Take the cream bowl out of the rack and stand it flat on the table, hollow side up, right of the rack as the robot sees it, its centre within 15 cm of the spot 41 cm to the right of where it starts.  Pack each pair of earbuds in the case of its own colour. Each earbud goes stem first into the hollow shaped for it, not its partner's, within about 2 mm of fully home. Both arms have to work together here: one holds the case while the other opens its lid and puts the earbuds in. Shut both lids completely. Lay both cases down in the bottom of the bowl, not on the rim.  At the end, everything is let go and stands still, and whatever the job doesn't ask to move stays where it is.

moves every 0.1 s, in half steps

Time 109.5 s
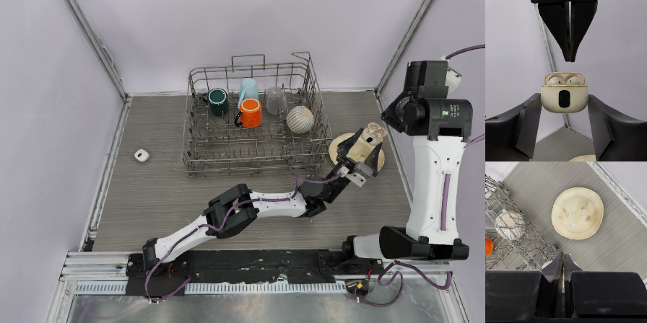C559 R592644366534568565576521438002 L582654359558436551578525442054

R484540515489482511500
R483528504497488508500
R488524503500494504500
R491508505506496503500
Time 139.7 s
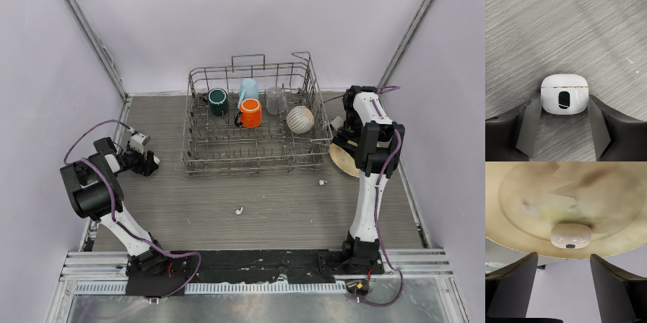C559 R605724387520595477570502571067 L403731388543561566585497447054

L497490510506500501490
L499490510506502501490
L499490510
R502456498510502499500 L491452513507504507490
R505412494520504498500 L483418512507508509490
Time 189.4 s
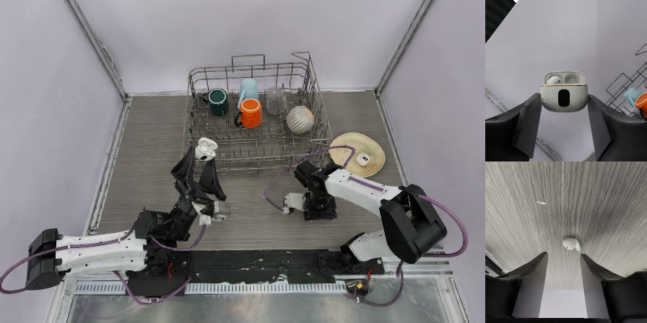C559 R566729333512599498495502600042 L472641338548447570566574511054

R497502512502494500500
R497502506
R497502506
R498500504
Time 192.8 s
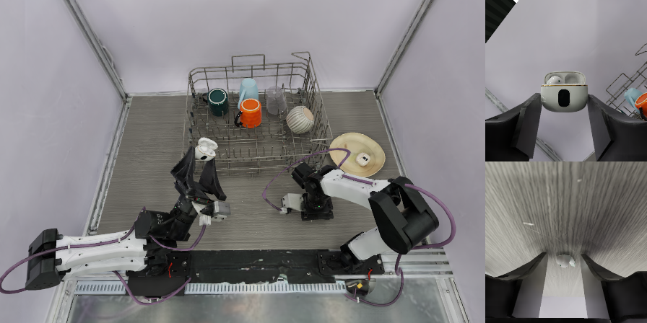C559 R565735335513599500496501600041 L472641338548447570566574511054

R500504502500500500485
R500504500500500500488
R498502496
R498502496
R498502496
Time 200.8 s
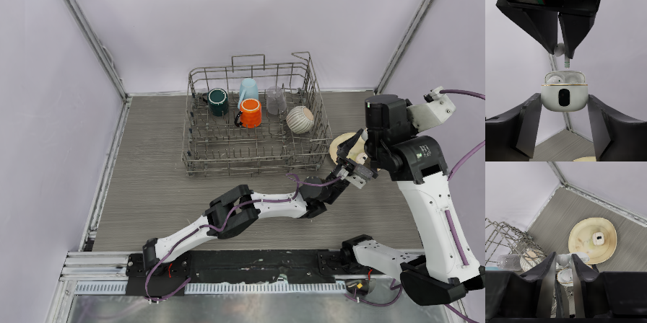C559 R587640361558535573560542432020 L581654358557435550579525443054

R506526484496506502500
R506528484496508502500
R506526484494506499500
R503522486496504500500
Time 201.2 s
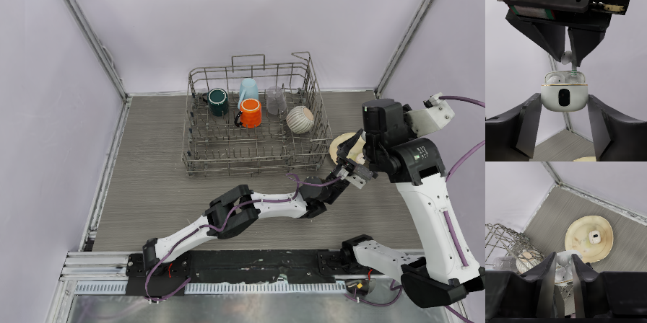C559 R588643359560536571558542430020 L581654358557435550579525443054

R501516490
R501512492
R501506494
R499506494
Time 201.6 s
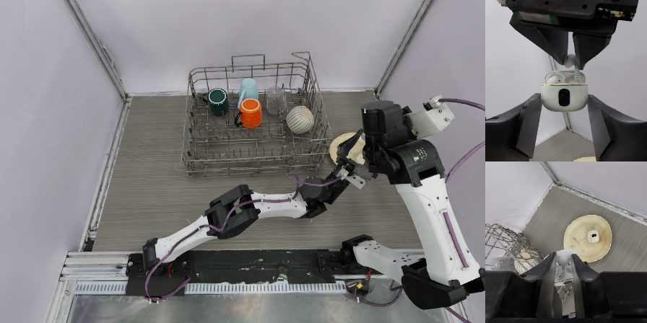C559 R588644359561536570557542429020 L581654358557435550579525443054

R499508494
R498508496
R500508496
R500504496
hold
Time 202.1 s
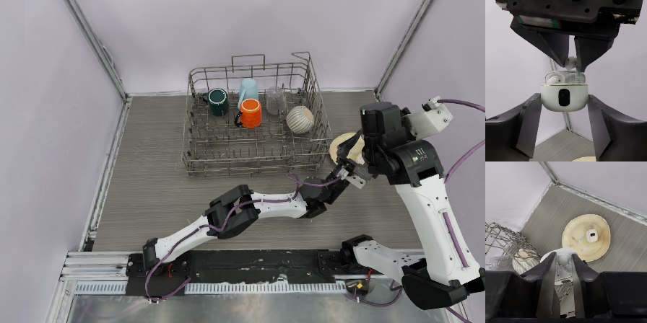C559 R588645358561537570557540429020 L581654358557435550579525443054

hold
hold
hold
hold
R498504500500502500500
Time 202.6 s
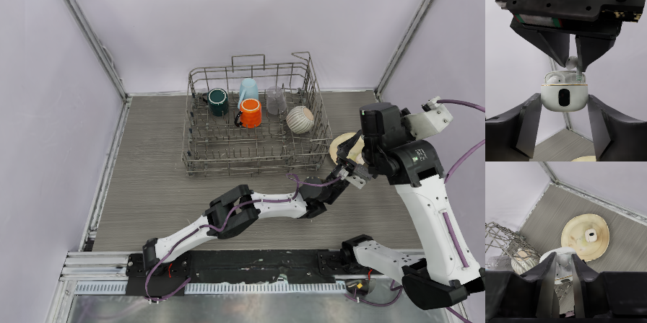C559 R588645358561537570557540429020 L581655358557435550579525443054

R494510499498502498500
R494516499
R494522501
R498522502
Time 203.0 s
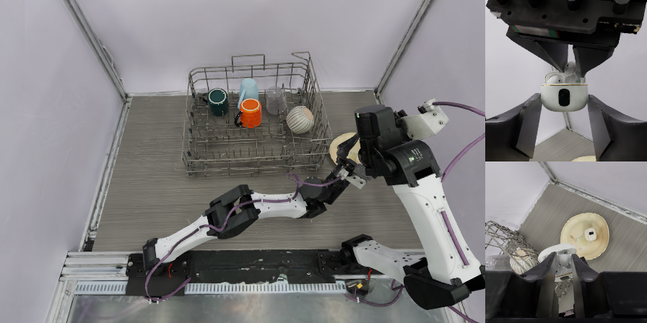C559 R587647358562537570558539428020 L581655358557435550579525443054

R498516502
R500508500
hold
hold
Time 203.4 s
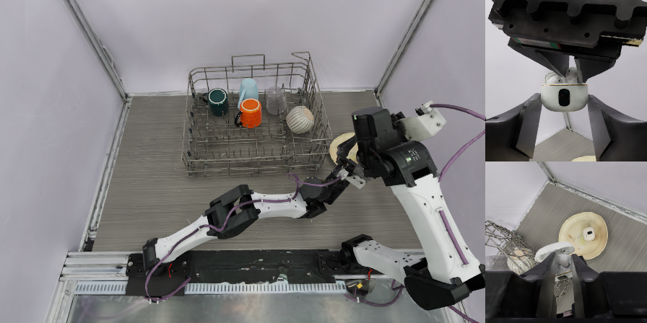C559 R587648358562537569557539428020 L581655358557435550578525443054

hold
R498502502
hold
hold
hold
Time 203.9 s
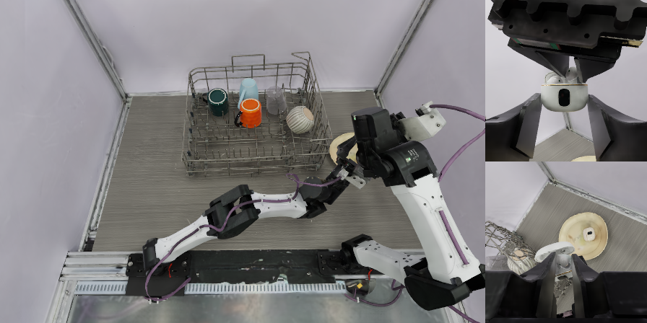C559 R587648357562537569557539428020 L581655358557435550578525443054

hold
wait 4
R498502502500500500514
hold
hold
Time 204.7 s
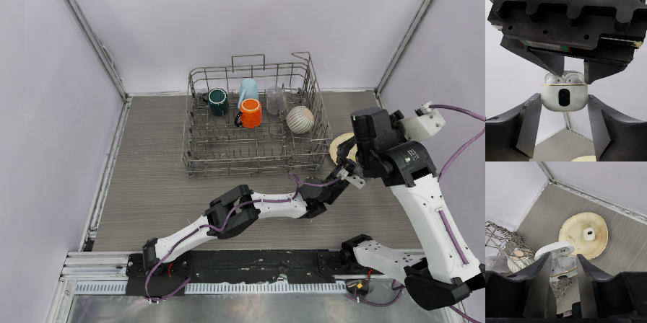C559 R587648358562537569557539428033 L581655358557435550579525443054

R500502502500500500492
R500502502500500500491
R500500502500500500493
hold
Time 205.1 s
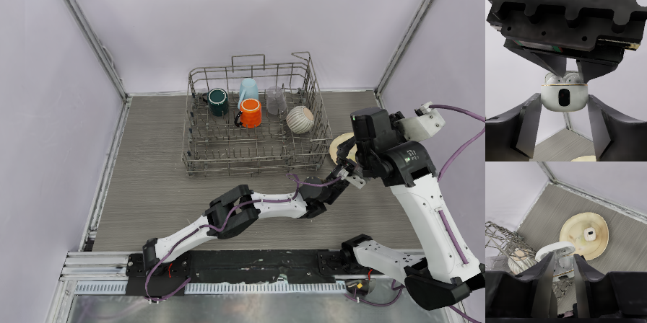C559 R587648358562537569557539428025 L581655358557435550579525443054

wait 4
R502496500
R502492500
R504482498498500500504
R506470497
R509464495
R509462491
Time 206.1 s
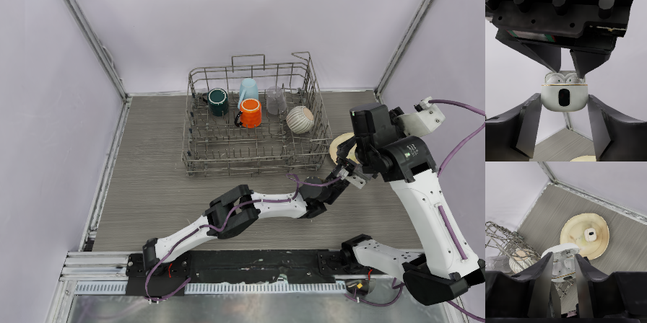C559 R587646359562537569557539428028 L581655358557435551579525444054

R509470487
R509480489
R507488491
R507488493
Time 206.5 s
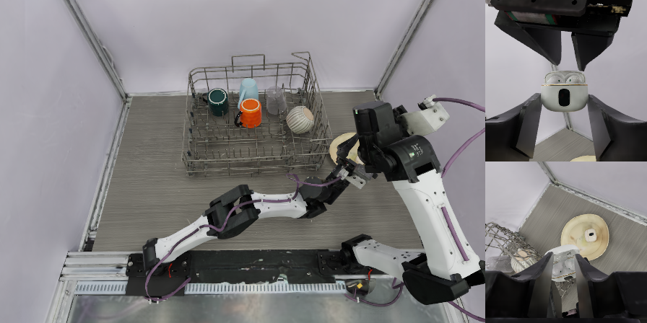C559 R587645358562537569557539428028 L581655358557435550579525444054

R507488493
R507488493
R507488495
R505492494
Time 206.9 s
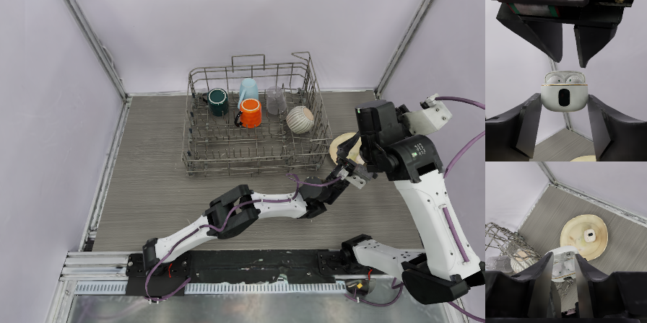C559 R588644358562537569557538428028 L581655358557435550578525443054

R502496496
hold
hold
hold
hold
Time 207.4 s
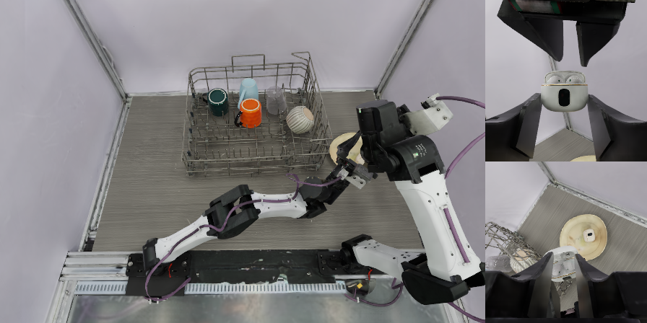C559 R588643357562537569557538428028 L581655358557435550578525443054

hold
hold
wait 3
R497498506488484503493
R497496512474466503493
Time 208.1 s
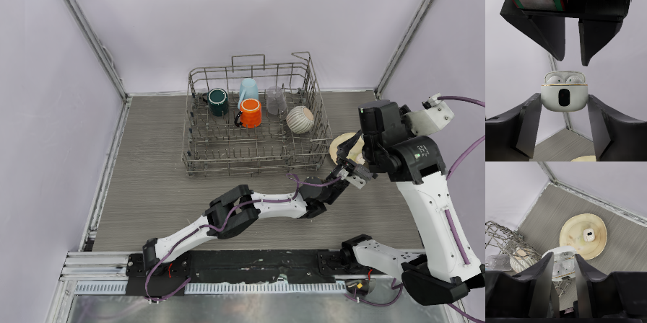C559 R589643357561539569558537428025 L581655358557435550579525443054

R494492516461452506486
R482496522453440505491
R477512532451438509489
R478528534450442513494
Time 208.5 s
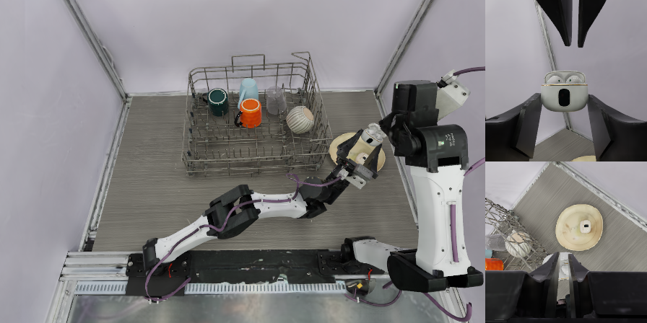C559 R591639360547553571569528433010 L581655358557435550579525443054

R484542539456454516494
R486542537464462518500
R483542528476472516500
R484540522487480511500
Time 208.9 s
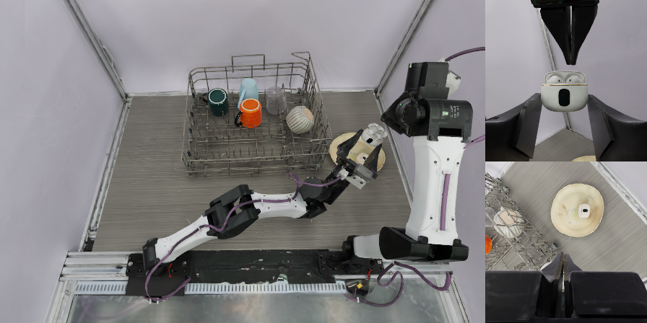C559 R592645365533568565576522439002 L581655358557435550579525443054

R481532512495486506500
R481530508498490504500
R487514509504494502500
R487506509504494502500
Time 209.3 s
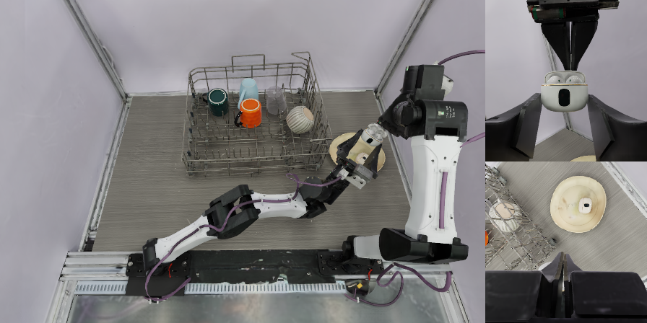C559 R591648365530570564577522440002 L581655358557435550579525443054

R489506507504494502500
R489506509502494502500
R489506509
R489506507
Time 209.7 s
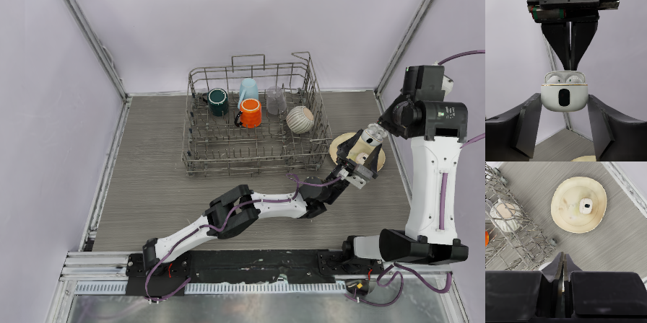C559 R591648365530570565577522441002 L581655358557435550579525443054

R491506507
R491504505
R494504503
R496504502
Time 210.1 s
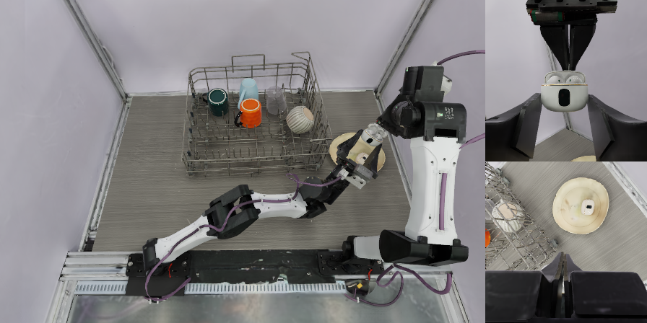C559 R591649366529569566578523442002 L581655358557435550579525443054

R496504500
R496504500
R496502498
R498502498
R498502498
R498502498
R498502498
R498502498
R498502498
R498502498
R493500489
